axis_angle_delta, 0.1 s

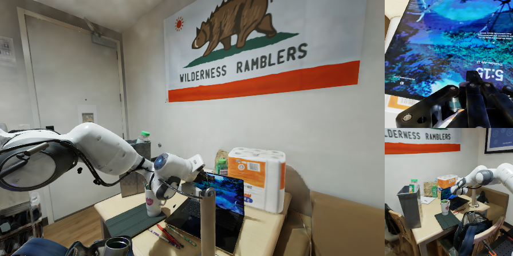R 914 -144 197, 85 -12 -51, 5 99 -15, 3. Camera 300 -548 560, 75 65 -11, 66 -75 -2

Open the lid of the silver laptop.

position: 3.0 1.2 0.4; rotation: 0.15 -0.76 0.64 0.6; gripper: 0.2
